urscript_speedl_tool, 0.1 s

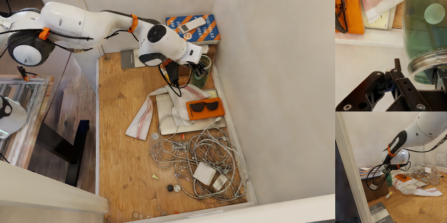R 169 791 616, 60 78 16, -27 2 96, 40. Camera 946, 0 89 45, 100 0 0

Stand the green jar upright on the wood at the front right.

speedl(in_tool([-0.006, 0.002, -0.002, 0.00, 0.00, 0.00]), a=5)
rq_move(139)
